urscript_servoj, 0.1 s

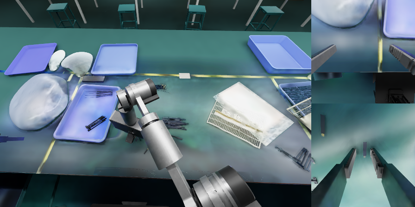R joints 159 -109 -116 -30 18 99 -131, 458 -65 14, -1 -1 -100, 34 94 -1, 25. L joints -110 -84 107 -133 -9 132 -22, 404 399 133, 33 0 -95, -1 -100 0, 92. Camera 274 -154 584, 55 1 -83, 3 -100 0
servoj([2.7820, -1.9082, -2.0221, -0.5237, 0.3093, 1.7363, -2.2803]) # right
rq_move(185) # right
servoj([-1.9206, -1.4657, 1.8615, -2.3263, -0.1498, 2.3062, -0.3846]) # left
rq_move(0) # left

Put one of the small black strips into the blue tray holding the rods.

servoj([2.7749, -1.9162, -1.9939, -0.5107, 0.2789, 1.7249, -2.2883]) # right
rq_move(186) # right
